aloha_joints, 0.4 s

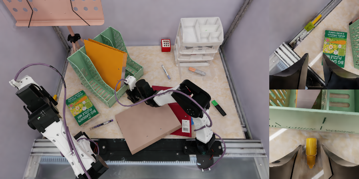R joints 49 118 58 28 -5 -2, 320 83 20, 49 70 -52, 81 -59 -3, 43. L joints 43 41 67 -61 -2 -1, 139 440 288, 58 57 -58, 70 -71 0, 30. Camera -169 13 937, 50 4 -87, 1 -100 -4
[0.747, 0.720, 1.165, -1.068, -0.028, -0.022, 0.32, 0.850, 2.054, 1.011, 0.480, -0.091, -0.042, 0.47]

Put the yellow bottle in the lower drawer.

[0.747, 0.720, 1.165, -1.068, -0.028, -0.022, 0.32, 0.852, 2.076, 1.026, 0.487, -0.094, -0.034, 0.06]
